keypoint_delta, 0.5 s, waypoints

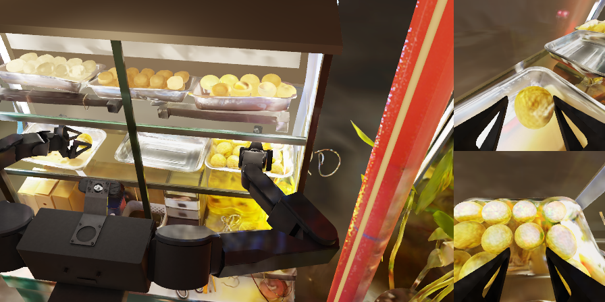R 97 988 1016, 13 64 75, 99 -1 -16, 60. L -511 1002 1120, 72 41 57, 62 0 -78, 74. Camera 1036, 0 69 73, 100 0 0

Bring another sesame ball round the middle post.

R503506506483502500515501496 L502490452518396516510415519
